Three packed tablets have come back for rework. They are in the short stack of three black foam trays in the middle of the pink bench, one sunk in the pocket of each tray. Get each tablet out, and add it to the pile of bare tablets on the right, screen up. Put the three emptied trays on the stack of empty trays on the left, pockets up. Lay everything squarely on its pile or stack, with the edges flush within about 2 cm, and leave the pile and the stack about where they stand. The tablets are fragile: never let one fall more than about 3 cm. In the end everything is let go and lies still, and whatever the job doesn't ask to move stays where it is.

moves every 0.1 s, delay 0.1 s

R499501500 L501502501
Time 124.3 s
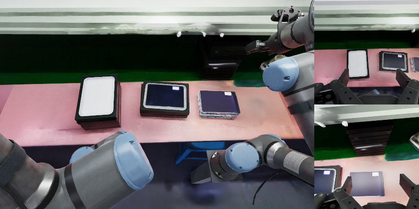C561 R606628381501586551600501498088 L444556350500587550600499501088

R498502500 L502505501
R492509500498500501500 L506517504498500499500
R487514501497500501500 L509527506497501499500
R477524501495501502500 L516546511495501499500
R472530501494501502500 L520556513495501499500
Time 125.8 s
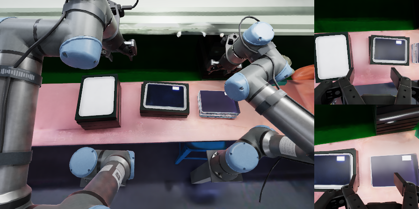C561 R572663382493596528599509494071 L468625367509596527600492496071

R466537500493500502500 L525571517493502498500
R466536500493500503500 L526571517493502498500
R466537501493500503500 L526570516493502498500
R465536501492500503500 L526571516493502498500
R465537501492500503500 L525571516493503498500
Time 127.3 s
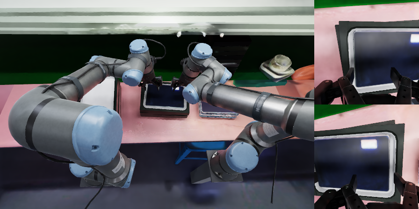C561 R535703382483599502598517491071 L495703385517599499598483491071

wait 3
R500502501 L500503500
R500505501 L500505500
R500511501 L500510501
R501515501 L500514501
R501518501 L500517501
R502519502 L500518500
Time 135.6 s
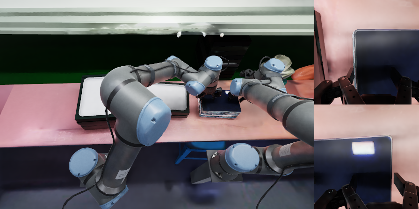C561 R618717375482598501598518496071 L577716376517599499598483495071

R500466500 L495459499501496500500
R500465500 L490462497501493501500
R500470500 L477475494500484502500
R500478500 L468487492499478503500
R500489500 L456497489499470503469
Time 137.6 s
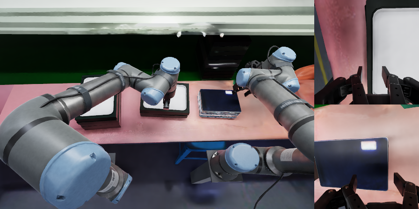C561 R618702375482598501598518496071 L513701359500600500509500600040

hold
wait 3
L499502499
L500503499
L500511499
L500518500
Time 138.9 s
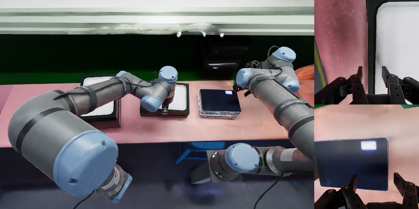C561 R618702375482598501598518496071 L513714359500600500509500600040

L500510500499499500461
L500504500500500500461
L500502500500500500477
L500501500500500500485
L500500499500500500485
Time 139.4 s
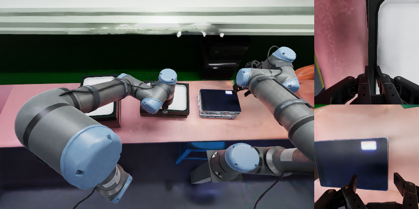C561 R618702375482598501598518496071 L513717359500600500508500600016

L500498499500500500485
L500495500
L500485500
L501476501
L501473501
L501477500
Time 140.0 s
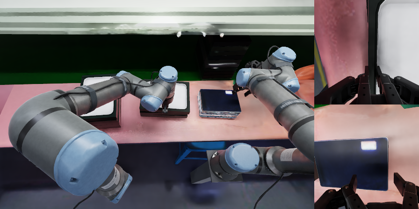C561 R618702375482598501598518496071 L513712358500600500509500600016

L500486500
L500493500
hold
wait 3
L497496501500501500490
L494493501
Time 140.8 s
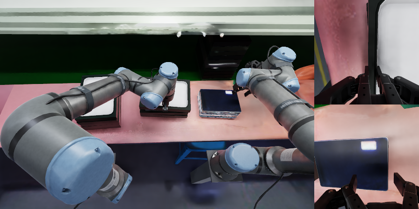C561 R618702375482598501598518496071 L512707358500600500509500600016

R499500500 L476479500500508500490
L460467500500513500490
R492500500 L432457500500522500490
R485500501 L417457502500526500490
R466501502 L403469504500531500490
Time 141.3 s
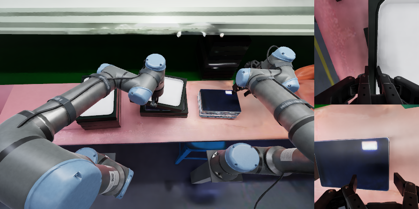C561 R617702375482598501598518495071 L495695359500600500527500596016

R453501504 L401482506500532500490
R436501505500501500500 L401495509500532501490
R430500506 L402498511500532500490
R424500506 L404501514500532500490
R424500506500501500500 L406501515499533500490
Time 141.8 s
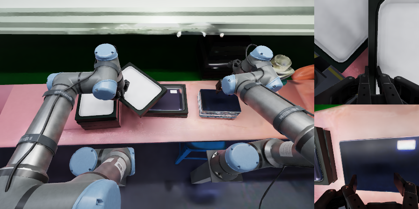C561 R592702377482598501598518495071 L450688362500600500570500571016

R424501506 L410501517500533500490
R424502506 L411501518500533500490
R424506506500501500500 L417501519500531500490
R424509507 L423502519500529500490
R432515506 L442506516500523500490
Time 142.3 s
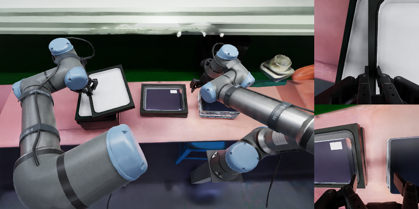C561 R557703380482598501598518493071 L410688369500600500596500527016

R439518506500501500500 L456511512500517500490
R458517504 L478513507500509500490
R470513503 L487513503500505500490
R487507501 L497510501
R493503501 L499509500
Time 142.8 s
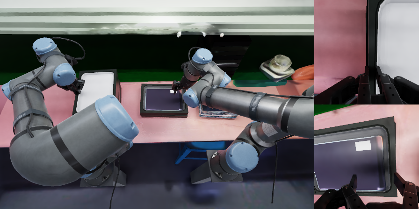C561 R536710381482598501598518492071 L395692373500600500600500507016

L501505500
L501504499
L501503500500500500524
L500504500500500500524
L500503500500500500524
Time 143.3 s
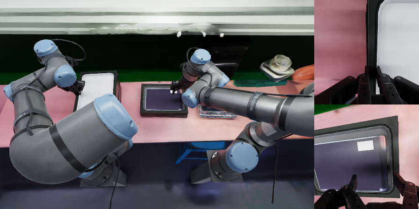C561 R535710381482598502598518492071 L395694373500600501600500507020

L501503499499500500515
hold
hold
hold
hold
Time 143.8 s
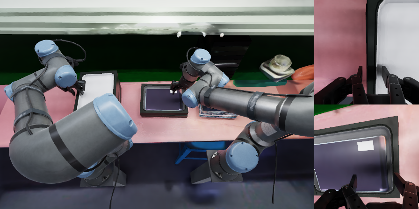C561 R535710381482598502598518492071 L395695373500600500600500507040

L500496500
L500491500
R499500500500499500500 L501480501500500500531
R498500500500498500500 L502474501500500500531
R498500501500496500500 L513479502501500499530
R497501501499496500500 L523489502501500499518
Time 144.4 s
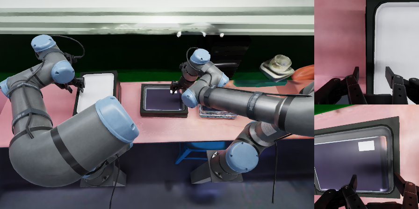C561 R534710382482598502598518494071 L396688373500600500600500507059

R498501501499496500500 L545497504501501498506
R498501501500497500500 L559499504500502497500
L575500505500502496500
L580500506500502496500
L583500506500502496500
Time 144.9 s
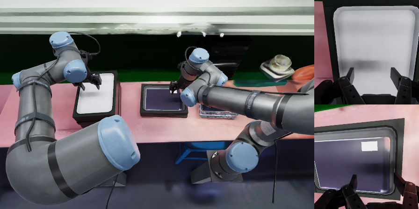C561 R533710382482598501598518498071 L419686375504600500600496505071

L583500507500502496500
L582500507500502495500
L583500507500502495500
L582507507500502495500
L583514507501502496500
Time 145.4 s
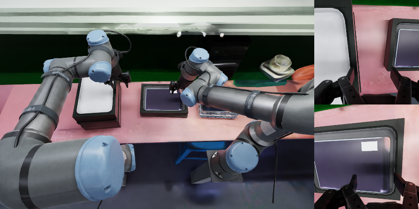C561 R533710382482598501598518498071 L457687379511599500599489502071

L578530507500502496500
L575539506500502496500
L558546505500502497500
L545546502
L522535501
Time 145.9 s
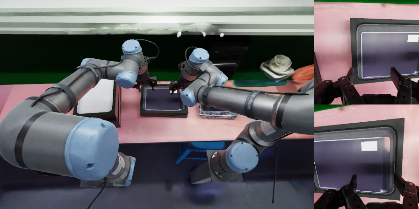C561 R533710382482598501598518498071 L489701382517599500599483499071

L512524500
L502510500
L502505500
hold
hold
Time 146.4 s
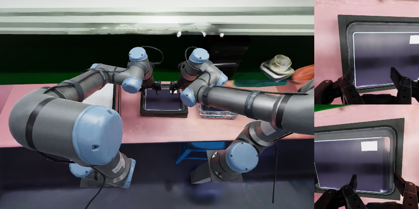C561 R533710382482598500598518498071 L493710382517599500599483498071

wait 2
R500502500 L500502500
R500505500 L500505500
R499511500 L499511500
R499515500 L499516499
R499518500 L499519499
R499518500 L499520499
R499517500 L499518500
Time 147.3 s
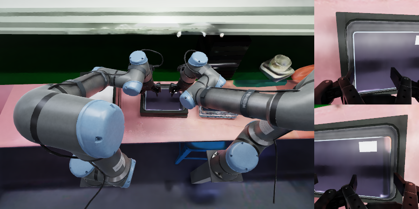C561 R533716382482598500598518498071 L493715382517599500599483498071

R499516500 L499517500
R499513500 L499514500
R499512500 L500512499
R499509500 L500509499
R499508500 L500509500
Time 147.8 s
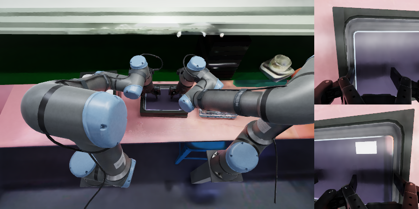C561 R533723382482598500598518498071 L493722382517599500599483498071

R499506501 L501507500
R498505501 L501506499
R498504500 L502504499
R498504500 L501504499
R498502500 L502503500
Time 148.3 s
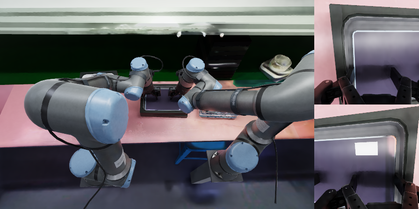C561 R532725382482598501598518498071 L494725382517599500599483498071

R498501500 L502502500
R498499500 L503501499
R497498500 L503499500
R496496500 L503498500
R496494501 L503497500
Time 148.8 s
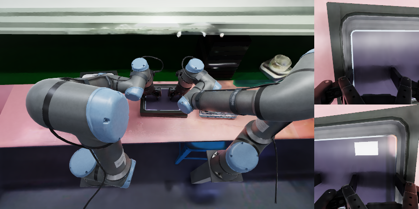C561 R532726382483599500599517498071 L494725382516599500599484499071

R496490501 L503493500
R496487502 L502489500
R495484502 L502485501
R495483502 L502485501
R495485502 L502487501
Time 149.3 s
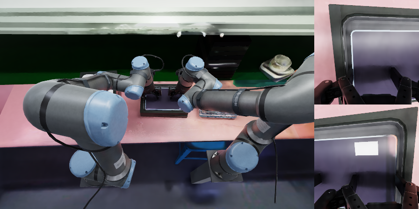C561 R532722381483599500599517498071 L494722382516599500599484499071

R496487502 L502489501
R496492502 L502493501
R496494501 L502495501
R496497501 L502498500
R496497501 L502498500
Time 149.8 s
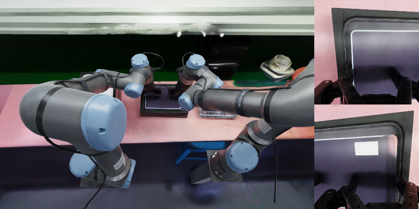C561 R532719382483599500599517498071 L494719382516599500599484499071

R496497501 L502498500
R496497501 L502498500
R496497501 L502498500
R496497501 L502498500
R496497501 L502498500
R496497501 L502498500
R496497501 L502498500
R496497501 L502498500
R496497501 L502498500
R498493501 L505494500
R500489501 L507490500
R513479500 L520480499
R523471499 L530473499
R542475497 L549476497
R552484496 L559485495
R564494494 L570494494500501499500
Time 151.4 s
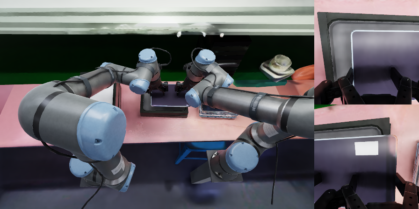C561 R544711381483599500599517498071 L506711381516599500599484499071

R566495494500501501500 L572497494
R568497494 L574499494
R567497494 L574499494500501499500
R567498494 L574499494
R567498494 L574499494
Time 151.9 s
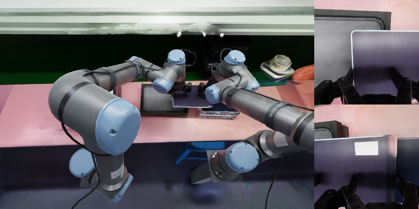C561 R576710378484599500599516497071 L538710379516599500599484498071

R567498494500501501500 L574498494500501499500
R567498494 L573498494
R561499496 L567500494
R555501496 L561502494500501499500
R537506498 L544506496
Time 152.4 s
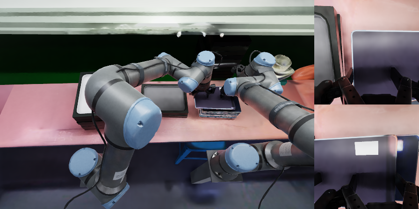C561 R607711375484599500599516496071 L569711377517599499599483497071

R525509499 L532509497
R509509501 L516509498
R503507500 L510506499
R498504501 L504503500
R498504501 L504502499
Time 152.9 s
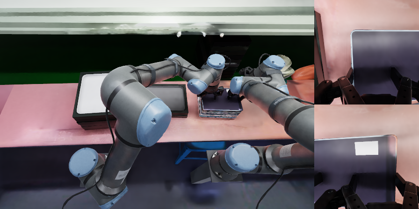C561 R616714375484599500599516496071 L578715377516599499599484496071

R497501501 L504500499
R497500501 L503500499
R498500501 L503499499
L502499499
R501501500 L499498499
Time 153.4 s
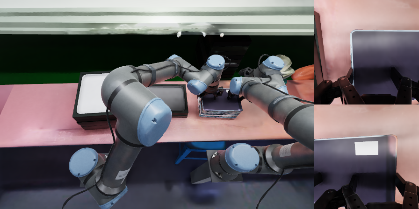C561 R616715375484599500599516496071 L579716377517599499599483496071

R503502500 L497498499
R505502500 L495498500
R505501501 L495499501
R503499501 L497498501
R501498501 L499498500
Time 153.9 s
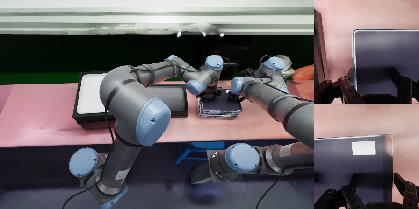C561 R618716375483599500598517496071 L577716376517599499598483496071

L499498500
L500498500
L500498500
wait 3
R500498501 L500495500
R500496500 L500491501
R500486500 L500480501
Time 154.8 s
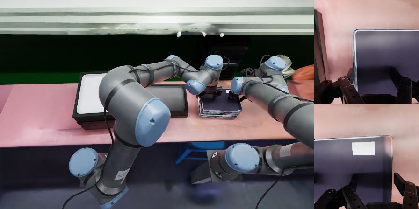C561 R618715375483599500598517496071 L577714376517598499598483496071

R500477500 L499472500
R500467501 L495475499500497501500
R500464500 L490484498500493501500
R500469500 L478495496500484502500
R500477500 L468498492500478502500
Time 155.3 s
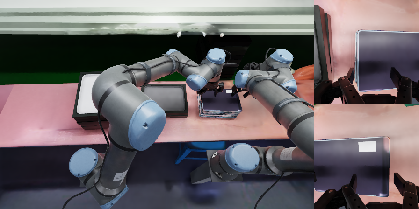C561 R618703375483599500598517496071 L575705376517599500599483502071

R500489500 L458500490500470503469
R500495500 L453500489500467504469
L450501489499464504470
L449501488498465504485
L449501488498464503500
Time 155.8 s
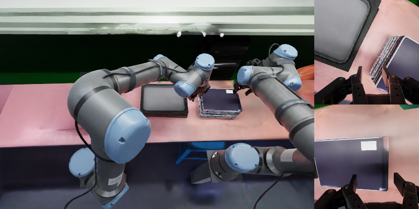C561 R618699375483599500598517496071 L555705371510599505587489547040

L449502488498464503500
L449504488497464503500
L449505488497465503500
L449506488496465502500
L450506488497464502500
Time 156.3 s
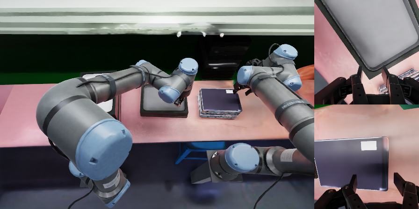C561 R618699375483599500598517496071 L533706365503600504549495587040

L454506489496467501500
L458506489497470501500
L470505492498479500500
L479504494498485501500
L491502497499493500500
